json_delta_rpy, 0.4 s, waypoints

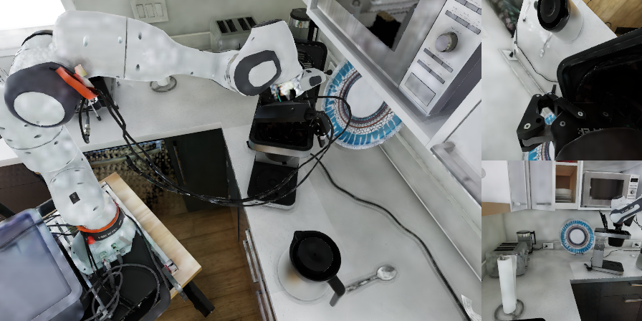R 538 -375 289, 8 -47 -88, -19 86 -48, 87. Camera 39 -602 873, 43 44 -79, 71 -70 0

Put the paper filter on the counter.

{"arm": {"position": {"x": -4.6, "y": 0.0, "z": -11.0}, "rotation": {"roll": -1.3, "pitch": -1.0, "yaw": 0.2}}}
